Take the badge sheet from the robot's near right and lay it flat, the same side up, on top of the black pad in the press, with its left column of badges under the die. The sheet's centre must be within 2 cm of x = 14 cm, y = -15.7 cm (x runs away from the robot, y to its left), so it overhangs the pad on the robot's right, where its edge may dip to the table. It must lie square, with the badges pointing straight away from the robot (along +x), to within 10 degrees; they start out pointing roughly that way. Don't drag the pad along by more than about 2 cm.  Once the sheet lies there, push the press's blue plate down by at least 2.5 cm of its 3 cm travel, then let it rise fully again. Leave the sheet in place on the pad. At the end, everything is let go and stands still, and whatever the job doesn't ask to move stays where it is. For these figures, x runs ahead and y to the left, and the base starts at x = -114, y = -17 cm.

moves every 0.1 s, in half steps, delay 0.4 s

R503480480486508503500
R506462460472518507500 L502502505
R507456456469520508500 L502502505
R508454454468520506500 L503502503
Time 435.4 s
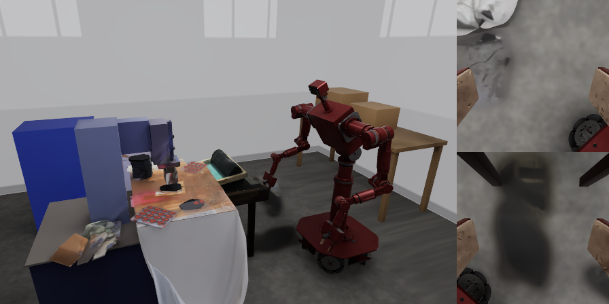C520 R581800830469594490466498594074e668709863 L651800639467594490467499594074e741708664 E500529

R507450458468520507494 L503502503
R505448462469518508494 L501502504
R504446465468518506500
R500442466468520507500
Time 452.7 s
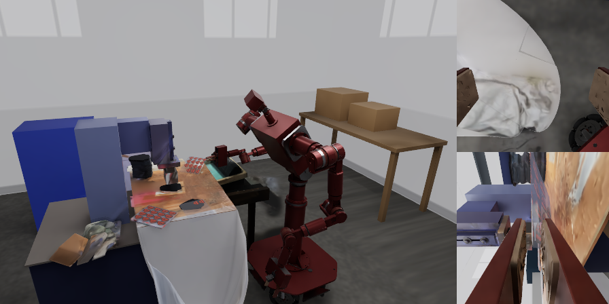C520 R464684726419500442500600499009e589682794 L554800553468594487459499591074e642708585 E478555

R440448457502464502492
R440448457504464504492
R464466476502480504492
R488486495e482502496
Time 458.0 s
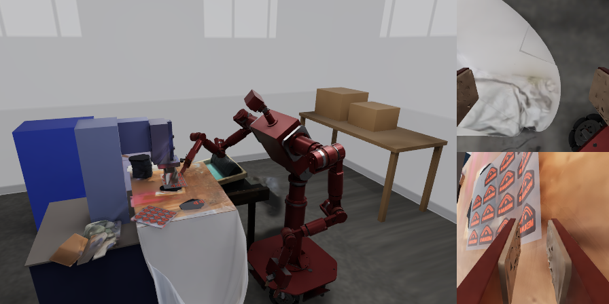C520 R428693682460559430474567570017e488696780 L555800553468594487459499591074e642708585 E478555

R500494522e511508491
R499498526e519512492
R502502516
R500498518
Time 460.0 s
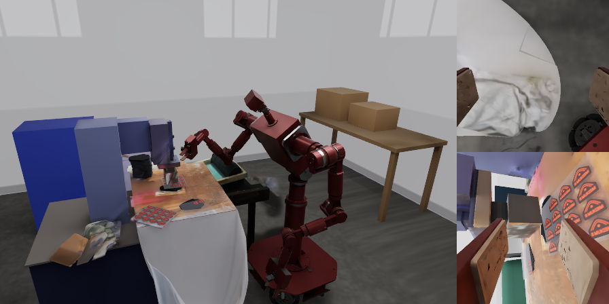C520 R428668688455528415503595530032e501705766 L555800553468594487459499591074e642708585 E478555

R495444413487518509485
R495444415487518511487
R497468449491510505500e523492432
R500490486e513496471
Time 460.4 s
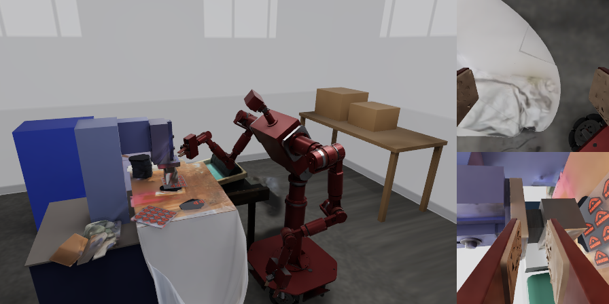C520 R427660677446517418508599514015e505706754 L555800553468594487459499591074e642708585 E478555

hold
hold
hold
hold
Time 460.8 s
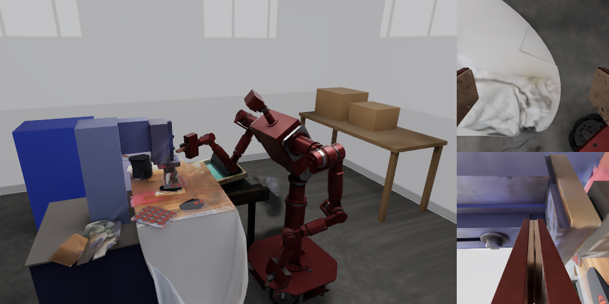C520 R427649660437505423503600504000e509705735 L555800553468594487459499591074e642708585 E478555

R495504491
R490506479
R492502483
R494502483
R492506479e513496475
R494506485e515496475
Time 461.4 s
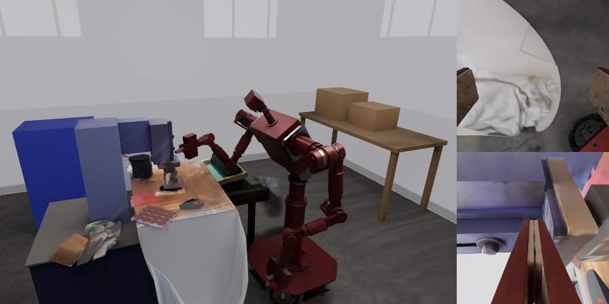C520 R425650659436506423504600505000e509705734 L555800553468594487459499591074e642708585 E478555

R497510490
R497516492
R497516494
R498518496
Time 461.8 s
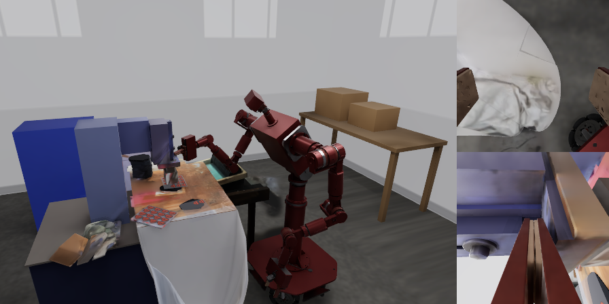C520 R424650655437506423504600505000e510704730 L555800553468594487459499591074e642708585 E478555

R500520498
R500520500
R500516500
R500514500
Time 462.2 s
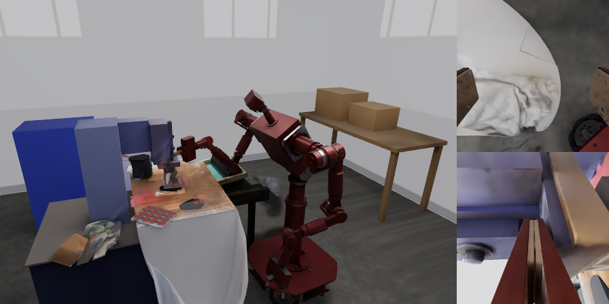C520 R423651654436505423503600503000e511704729 L555800553468594487459499591074e642708585 E478555

R500516500e516502498
R500516500e517502496
R502514498
R500512500
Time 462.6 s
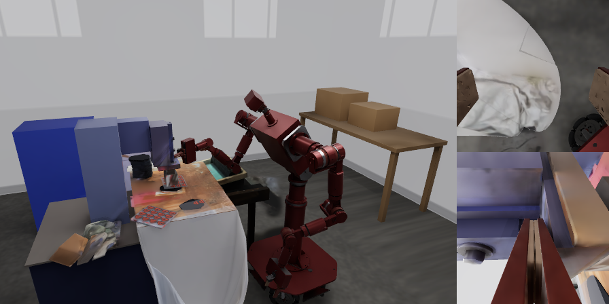C520 R423654654436504423503600503000e513705731 L555800553468594487459499591074e642708585 E478555

R500512500
R500510500
R500508500
R500510500
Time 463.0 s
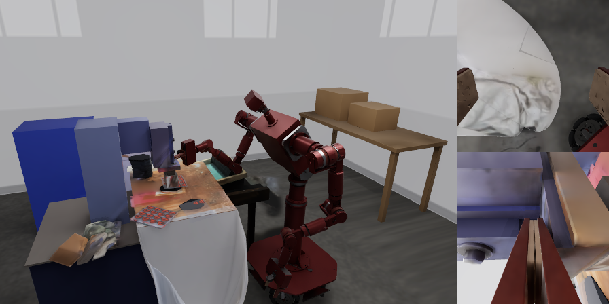C520 R423656654436504423503600503000e516705731 L555800553468594487459499591074e642708585 E478555

R500510500
R500510500
R500510500
R500508500
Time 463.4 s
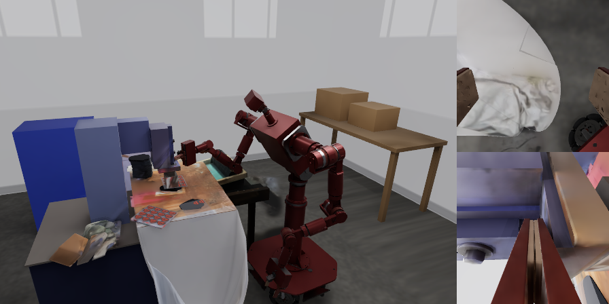C520 R423658654436504423503600503000e516706731 L555800553468594487459499591074e642708585 E478555

R500510500
R500510500
R500510500
R500508500
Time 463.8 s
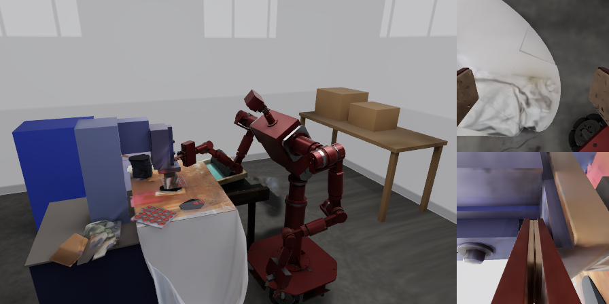C520 R423659654436504423503600503000e517706732 L555800553468594487459499591074e642708585 E478555

R500508500
R500510500
R500510500
R500508500
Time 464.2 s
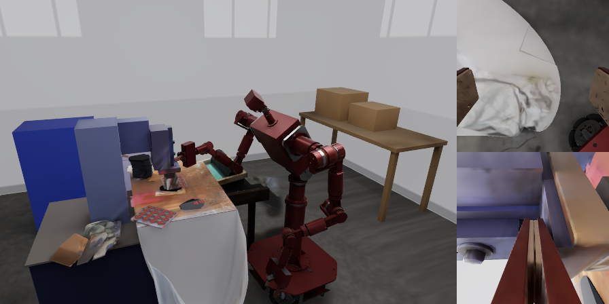C520 R423659654436504423503600503000e517706732 L555800553468594487459499591074e642708585 E478555

R500508500
R500508500
R500508500
R500508500
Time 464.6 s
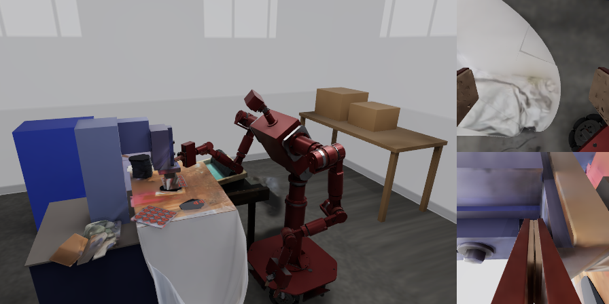C520 R423659654436503423502600502000e517706732 L555800553468594487459499591074e642708585 E478555

R500506498
R500506498
R500508500
R500484498
R500458498
R502444502500498500514
R503440506498498502507
R506452519493496505513
R509468529491494505513
R508472535491494505519
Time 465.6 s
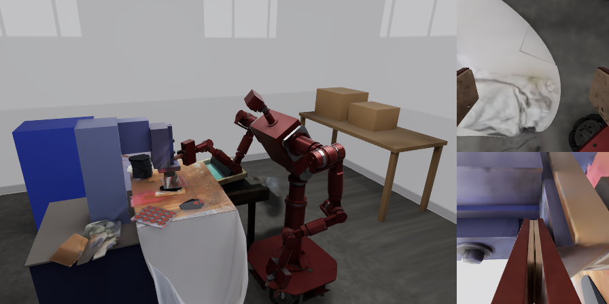C520 R423655654436505423503600504003e515705731 L555800553468594487459499591074e642708585 E478555

R508474535491494507515
R508476535491494507519
R508476535491494507515e502506518
R510476533491494507519e502504516
